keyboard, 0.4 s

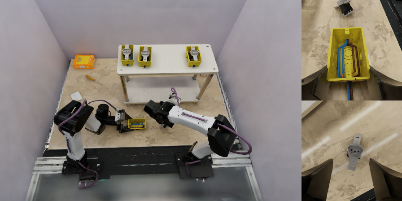R 109 877 395, 29 79 54, 85 4 -52, 68. L -87 952 381, 98 18 0, 0 -1 -100, 60. Camera 983, 2 87 50, 100 -3 0

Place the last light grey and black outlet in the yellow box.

R> d4 r1 w4 k4 q14 j6 L> x40
